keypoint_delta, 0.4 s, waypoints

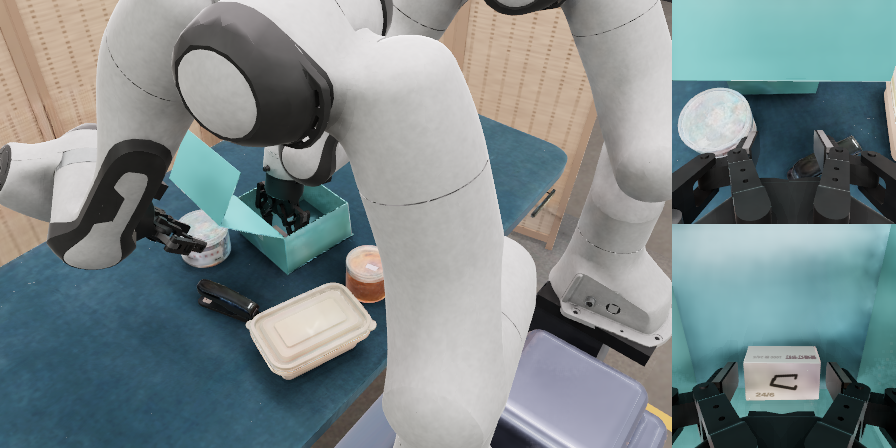R -116 791 865, -15 98 -12, 66 1 -75, 72. L -251 669 729, 51 74 44, 65 0 -76, 47. Camera 820, 0 66 75, 100 0 0

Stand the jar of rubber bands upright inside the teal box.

R524378505499500501505498494 L500500500503500497497500504
